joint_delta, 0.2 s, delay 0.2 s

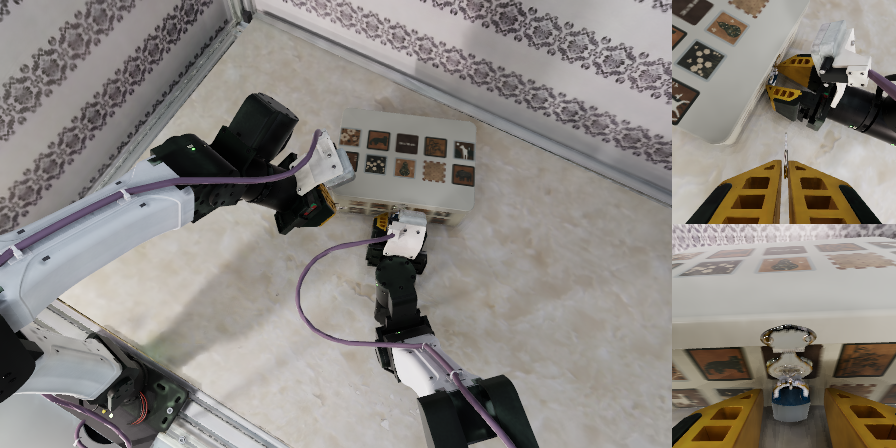R joints 43 135 66 51 21 8, 455 42 28, 90 35 -27, 36 -93 -1, 35. L joints -13 93 70 -34 30 18, 373 138 146, 35 -57 -74, -67 -70 22, 1. Camera 164 12 752, 30 16 -94, 49 -87 1

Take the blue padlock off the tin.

R500506510481496498501 L500500500500500500499
